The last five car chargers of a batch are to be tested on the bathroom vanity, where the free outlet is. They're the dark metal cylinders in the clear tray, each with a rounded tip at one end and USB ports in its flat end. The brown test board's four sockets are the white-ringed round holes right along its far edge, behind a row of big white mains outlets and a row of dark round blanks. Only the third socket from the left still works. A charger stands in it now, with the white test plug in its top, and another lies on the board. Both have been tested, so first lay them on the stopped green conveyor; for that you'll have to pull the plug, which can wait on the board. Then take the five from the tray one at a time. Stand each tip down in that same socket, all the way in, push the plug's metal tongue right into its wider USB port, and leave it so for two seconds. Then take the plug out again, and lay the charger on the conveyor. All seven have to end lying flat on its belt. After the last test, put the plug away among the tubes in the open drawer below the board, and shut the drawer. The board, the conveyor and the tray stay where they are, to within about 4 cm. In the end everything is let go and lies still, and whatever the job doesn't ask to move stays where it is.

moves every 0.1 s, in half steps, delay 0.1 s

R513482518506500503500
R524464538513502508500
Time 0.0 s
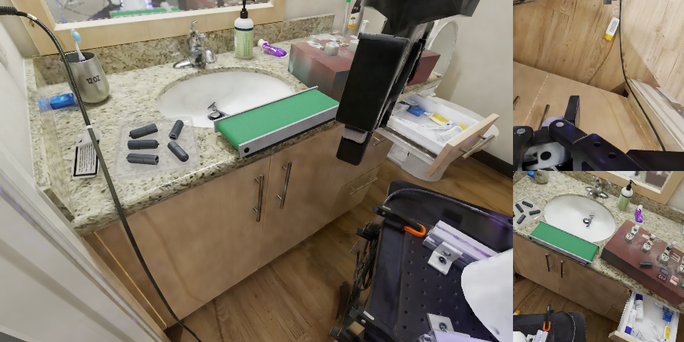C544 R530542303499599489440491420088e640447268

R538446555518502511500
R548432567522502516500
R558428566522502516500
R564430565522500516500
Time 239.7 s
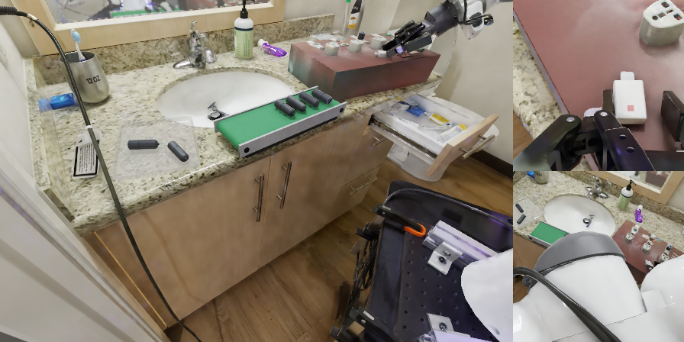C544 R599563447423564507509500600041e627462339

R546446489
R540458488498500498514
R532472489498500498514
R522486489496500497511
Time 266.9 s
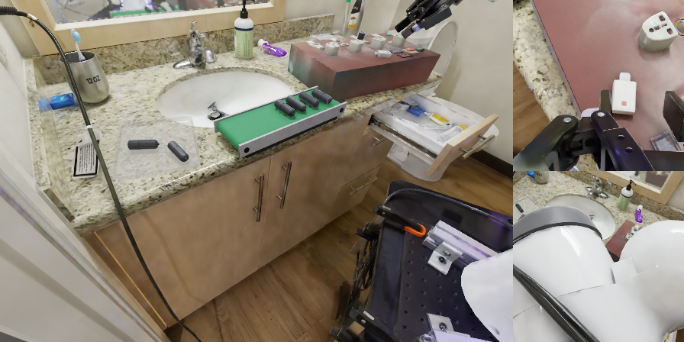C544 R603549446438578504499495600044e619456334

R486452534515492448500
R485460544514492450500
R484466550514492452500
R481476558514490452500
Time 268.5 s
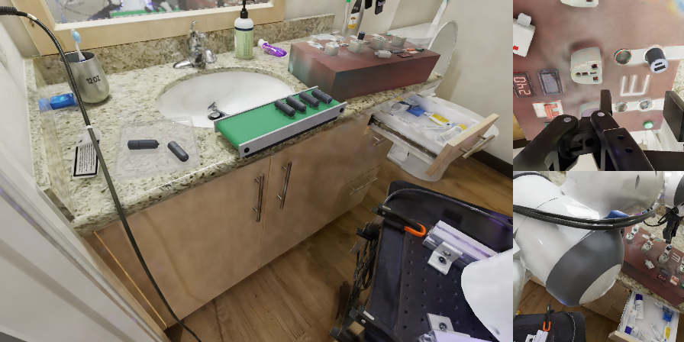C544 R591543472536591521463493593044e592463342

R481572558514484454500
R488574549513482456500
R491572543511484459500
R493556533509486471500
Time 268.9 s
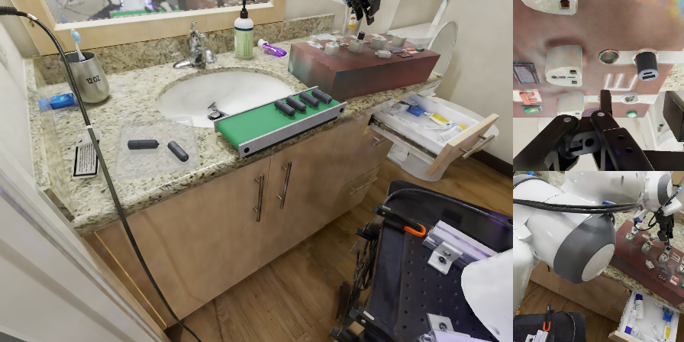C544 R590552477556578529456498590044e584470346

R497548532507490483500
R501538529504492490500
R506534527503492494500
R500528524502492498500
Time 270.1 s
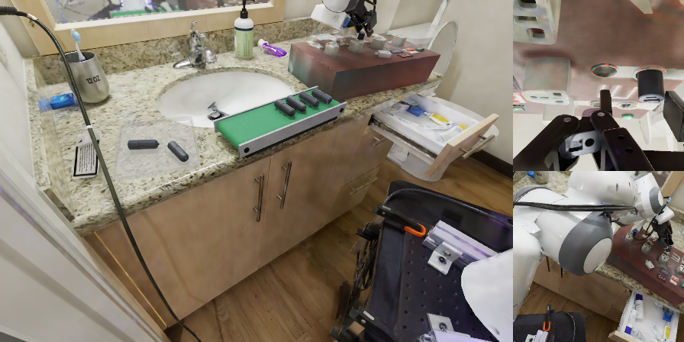C544 R595560481565569533453502588044e580477349

R489524516501494504500
R489522516499494504500
R490524515499494504500
R492522513499494504500
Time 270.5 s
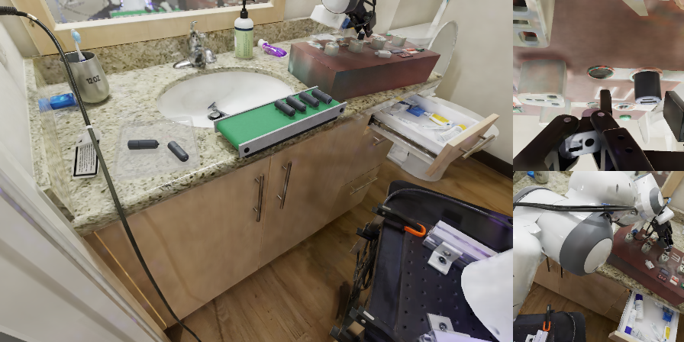C544 R594561482564569534453501588044e580477350

R492516509
R495508503
hold
R496498497
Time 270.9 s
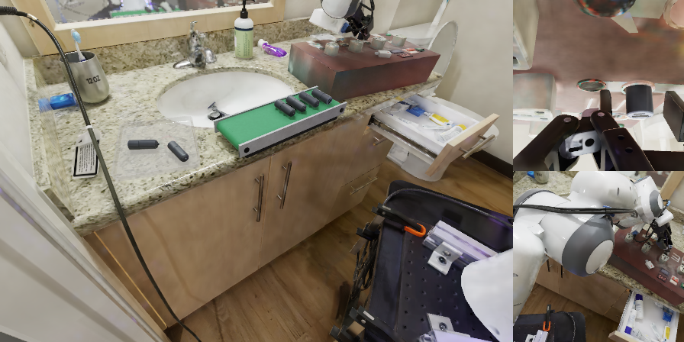C544 R594563484563569535451500587044e580479351

R496498497
R499500496
R499500496
R501500496
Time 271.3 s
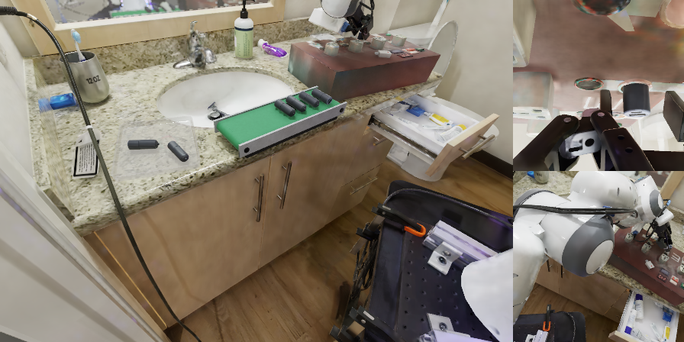C544 R593563484563569536451500587044e580479351

R501500496
R501500496
hold
hold
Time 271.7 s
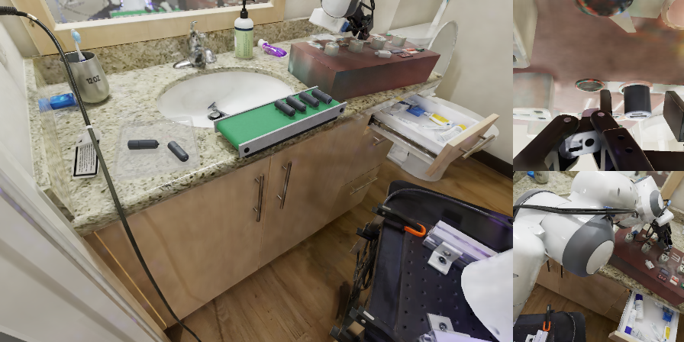C544 R593563484562570535451500587044e580479351

R499498496500500500460
R501498496500500500460
R501498496500500500460
R501498496500500500468
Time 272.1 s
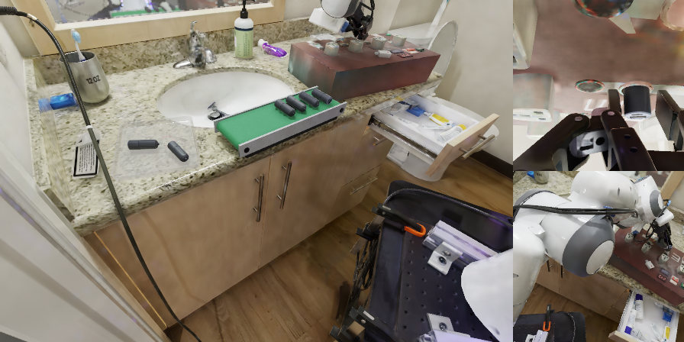C544 R593563484562570535451500587028e580479351

R501498496500500500477
R501498496500500500479
R501498496500500500479
R501500496500500500479
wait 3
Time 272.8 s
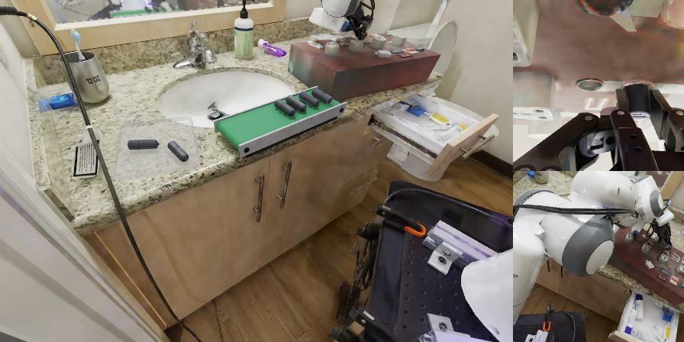C544 R593563484562570535451500587021e580478351

hold
R500490498
R500478498
R500466498
R500458498
R500452498
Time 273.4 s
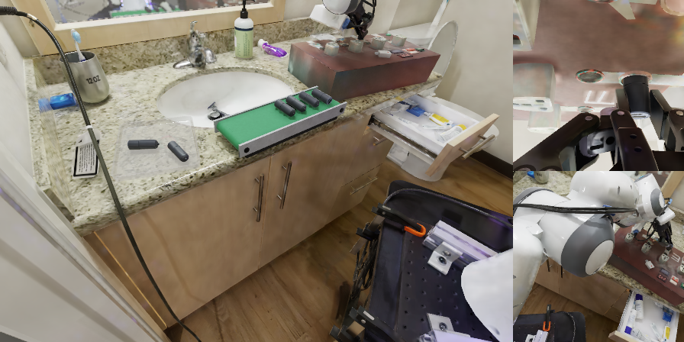C544 R593561484562570536450499587021e581477350

R501448496
R495442491496496497490
R488438484496490499490
R477434468494480501490
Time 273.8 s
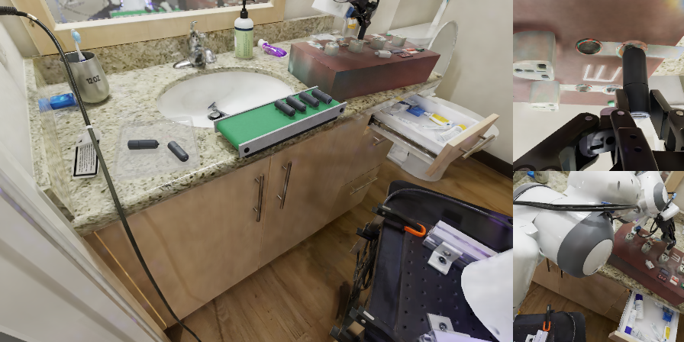C544 R593553484561570537448499586021e582473348

R467434454493468503490
R457442440493460505490
R455452428493456505490
R453464417491456505490
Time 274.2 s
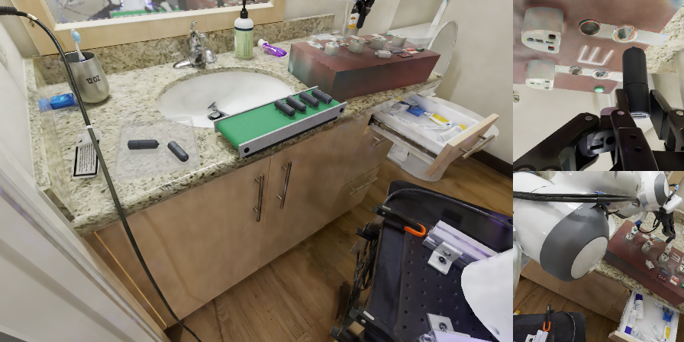C544 R587544480552573544436500577021e584464341

R449476413489456506490
R447484412487456506490
R449488415485458508490
R449492417480460509490
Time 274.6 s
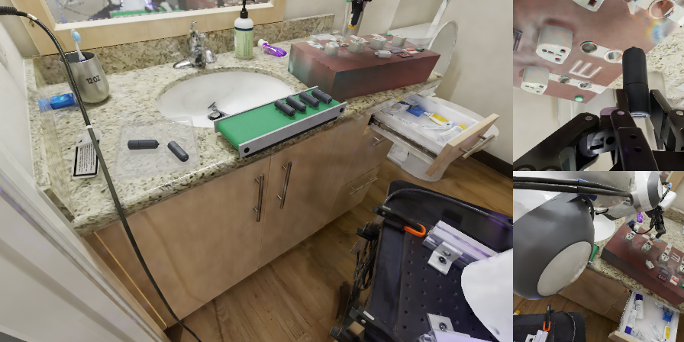C544 R577540467537578550419501558021e589452328

R450496419480460511490
R452496423478462511490
R453498426478462511490
R455500428476464510490
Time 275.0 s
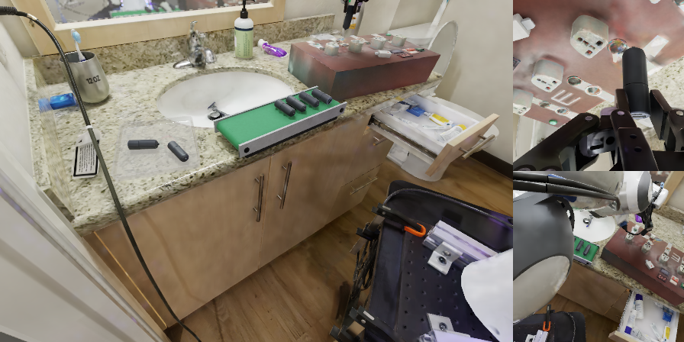C544 R568540455524585547409502542021e592447320

R453502430474464510490
R454504432472466508490
R454504434470468507490
R456506432469468505490
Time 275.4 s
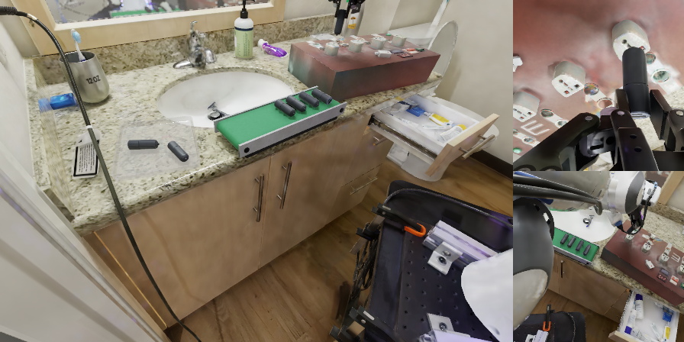C544 R559541444510592539403501524021e594444314

R454506432467468503490
R454508432465470502490
R454508432465472500490
R454510436464472498490
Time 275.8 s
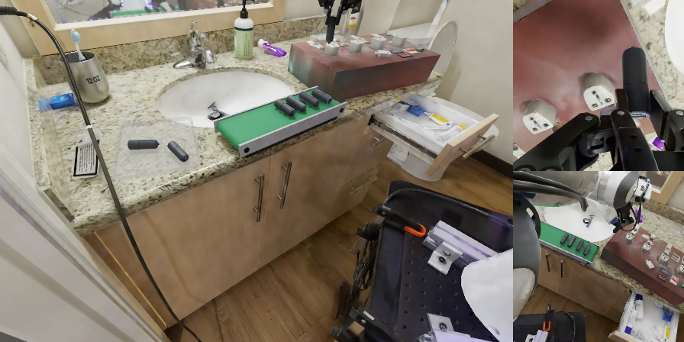C544 R550543431502597525400501506021e594443312

R451508439462474496490
R446508443462474496490
R442508448462474496490
R439514452460474496490
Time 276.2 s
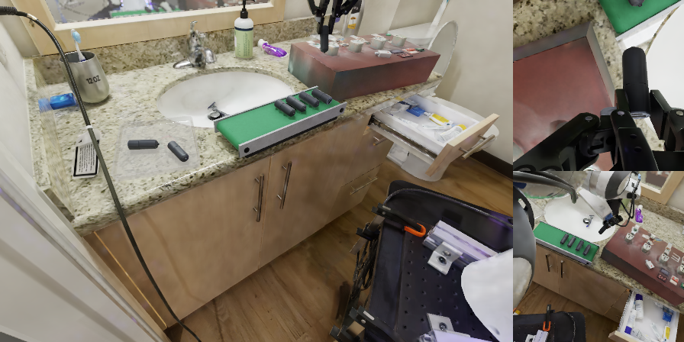C544 R543545418502600507400502491021e593443311

R437518453461476494490
R436524457459476493490
R434526459459476491490
R434526459459476489490
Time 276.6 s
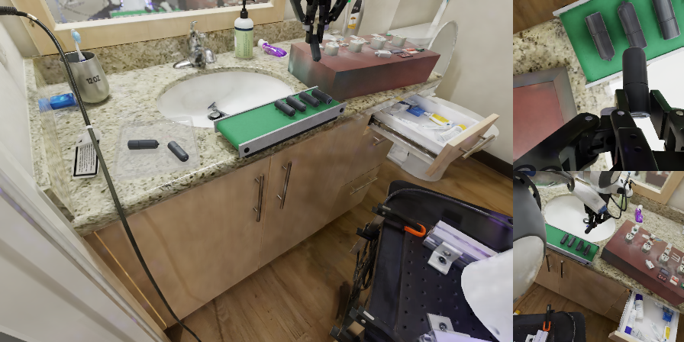C544 R535548406505599489403502476021e590445314

R433528461459478487490
R433530461460480485490
R433530461460480483490
R435534461460480483490
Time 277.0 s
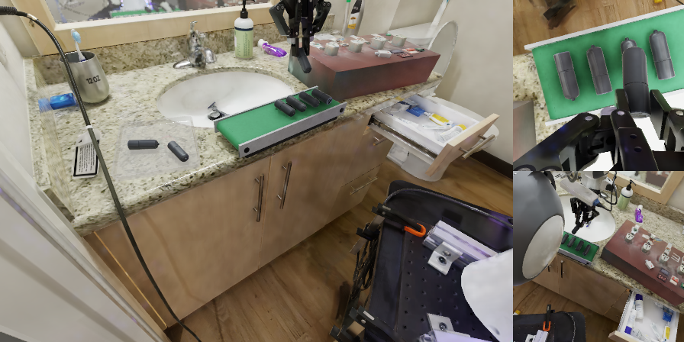C544 R526551395514595472407503463021e584450321

R435538463460480481490
R438546468460480481490
R440552470461480479490
R447560479463482480490
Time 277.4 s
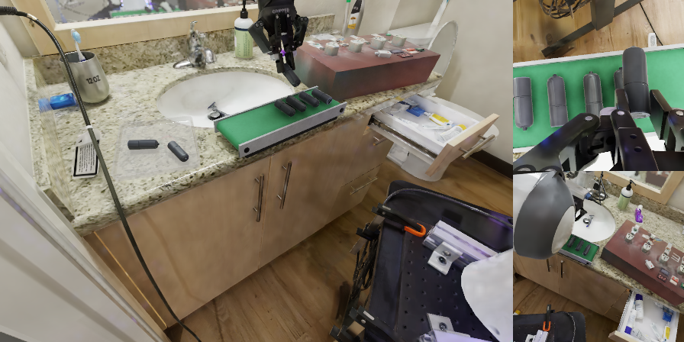C544 R518556384526586457413502451021e575458329

R456562487467484480490
R467552503474488484490
R478546513482492487490
R485542518488494488490
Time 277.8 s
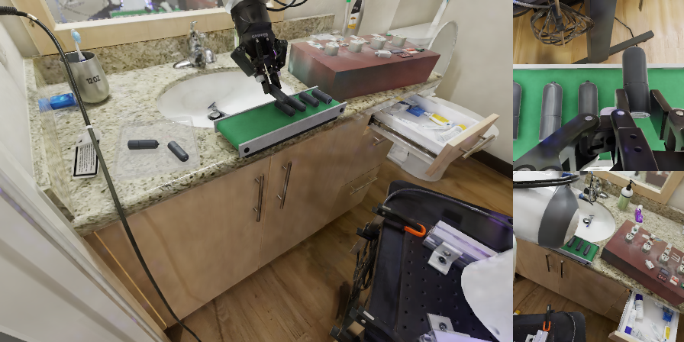C544 R512564377536576446418499443021e566469336

R492528523492496489490
R496526524497498491490
R498528524499498492490
R502528525501498492490
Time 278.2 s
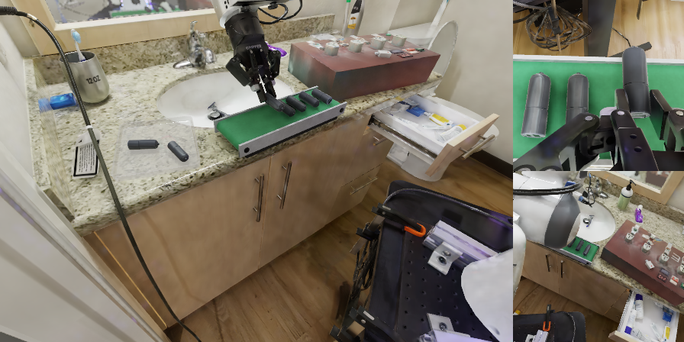C544 R510569377538573443419497442021e563476340

R502530523501500492490
R502528523503500492490
R502530525503500492490
R502530525503500492490
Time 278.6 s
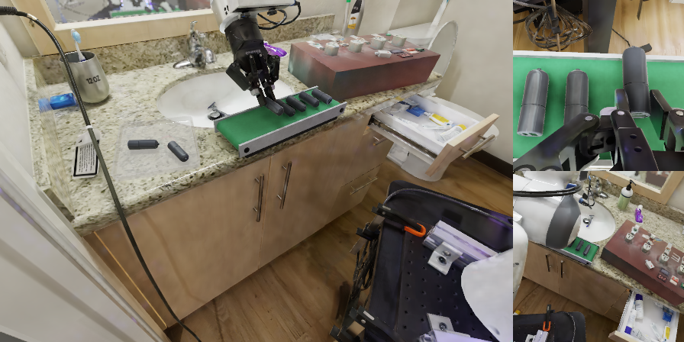C544 R510571376539572442419497441021e563477340

R502532527505500493490
R500528526505500495490
R500524526505500495490
R497522528505500495490
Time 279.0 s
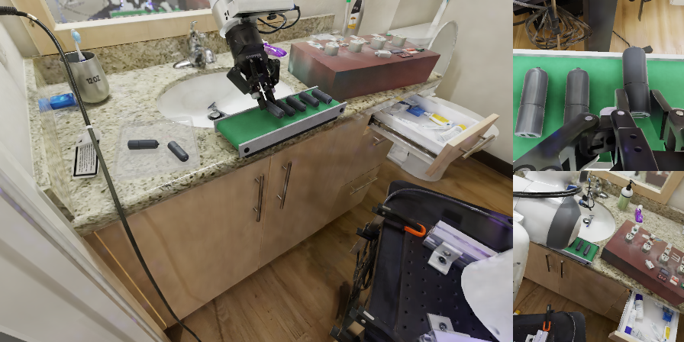C544 R511572376539571442419497441021e562478341

R497520528507500495490
R497520528507500495490
R499518528507500495490
R498516524505500495490
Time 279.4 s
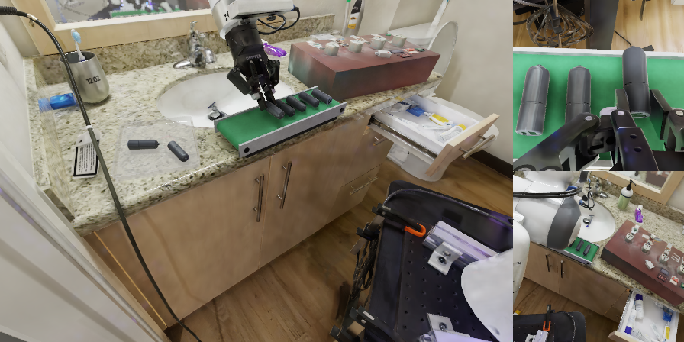C544 R511573377540571442419497441021e562479341

R497510520
R496504514
R497496506
R500490500
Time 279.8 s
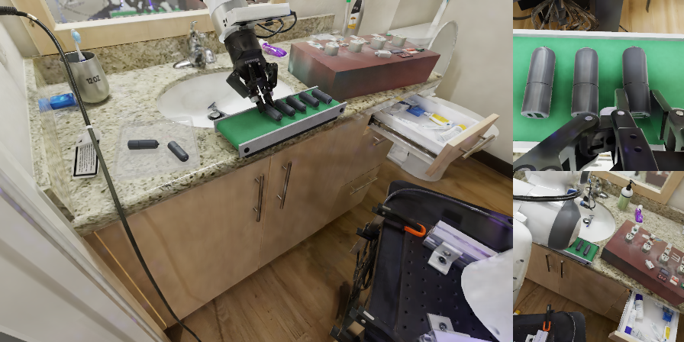C544 R510576380541572444420499441021e560482342

R505488497
R505490495
R505496495
R505498495
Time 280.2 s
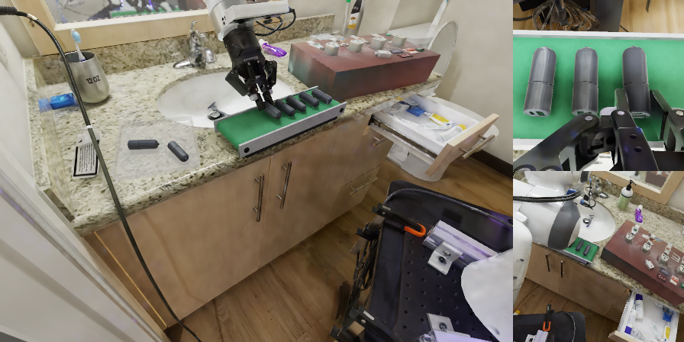C544 R510575380541572444419500441021e560483342

R505498497
R503500496
R503500496
R503500496
R503500496
R503500496
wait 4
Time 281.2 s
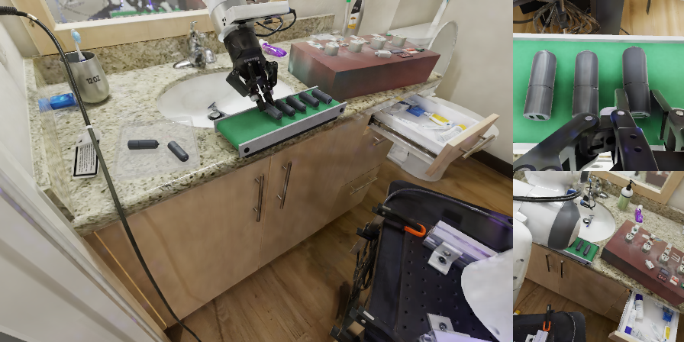C544 R510575379542571443419500441021e560483342

hold
hold
hold
hold
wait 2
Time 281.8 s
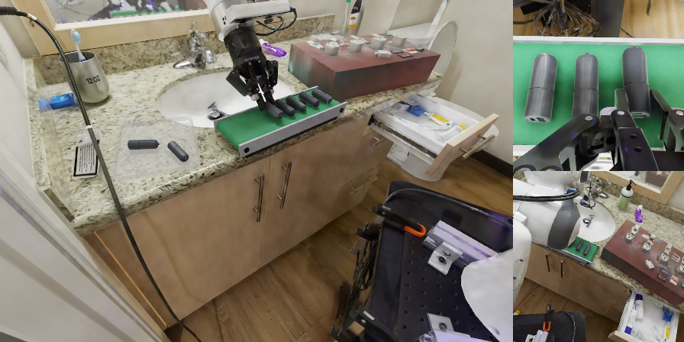C544 R511575379542571444419501441021e560482342

hold
R498502502
R497502504502502502514
R497502504502502502510
R500502502500502502510
